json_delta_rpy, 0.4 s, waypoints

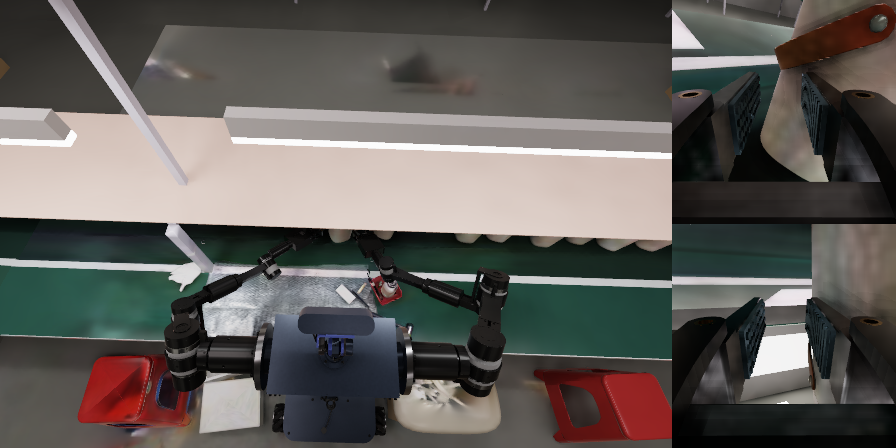R 644 -104 89, 87 33 -37, -32 94 8, 29. L 643 61 92, 66 -71 -24, -65 -70 30, 29. Camera -90 9 1422, 48 0 -88, 3 -100 2

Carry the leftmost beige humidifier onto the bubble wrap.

{"right": {"position": {"x": -5.3, "y": 3.7, "z": 9.1}, "rotation": {"roll": 0.7, "pitch": -0.1, "yaw": 1.3}, "grip": 0.35}, "left": {"position": {"x": -4.9, "y": 0.0, "z": 8.7}, "rotation": {"roll": -0.1, "pitch": 0.0, "yaw": 0.0}, "grip": 0.35}}
